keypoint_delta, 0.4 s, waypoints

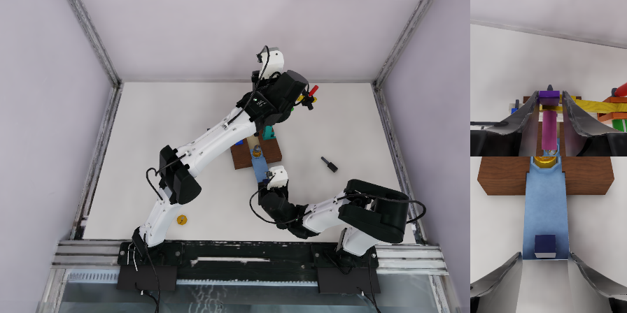R 102 936 413, -20 34 92, 98 0 21, 46. L 65 661 615, -22 27 94, 98 2 22, 20. Camera 990, -1 87 49, 100 1 0

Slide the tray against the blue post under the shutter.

R497502513497500499506500500 L500500500480499496519500504
